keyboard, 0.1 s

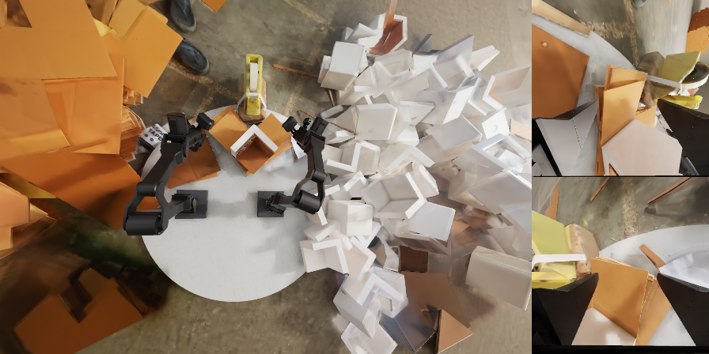R 273 746 309, -20 78 59, 75 51 -42, 86. L -129 741 283, 43 67 61, 49 -74 47, 86. Camera 867, 19 98 8, 98 -19 0

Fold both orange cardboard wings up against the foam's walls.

L> x1
